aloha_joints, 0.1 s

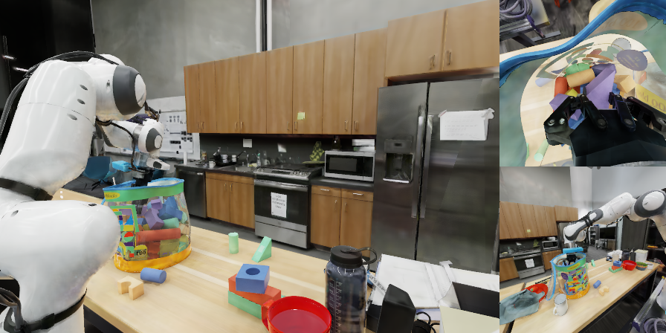R joints 29 27 8 -92 11 111 50, 494 412 193, -25 11 -96, 33 94 2, 48. Camera -173 -478 490, 86 50 -14, 50 -87 -3
[0.499, 0.471, 0.133, -1.609, 0.184, 1.937, 0.872, 0.54]

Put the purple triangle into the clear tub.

[0.510, 0.502, 0.127, -1.603, 0.182, 1.953, 0.920, 0.11]
